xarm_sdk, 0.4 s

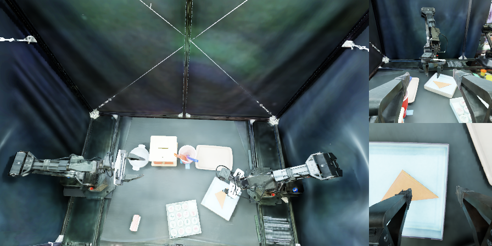R -9 -246 59, 8 37 -93, 91 -41 -8, 61. L 9 171 322, 2 -99 11, -100 -1 3, 61. Camera -209 -6 1229, 44 0 -90, 3 -100 2
right.set_servo_cartesian([-8.6, -246.4, 59.0, -174.9, -21.6, 63.8])
right.set_gripper_position(850)
left.set_servo_cartesian([9.3, 171.3, 321.7, 17.1, -83.6, 73.7])
left.set_gripper_position(850)

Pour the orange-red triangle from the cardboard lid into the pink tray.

right.set_servo_cartesian([-2.3, -254.0, 55.4, -177.9, -19.4, 61.8])
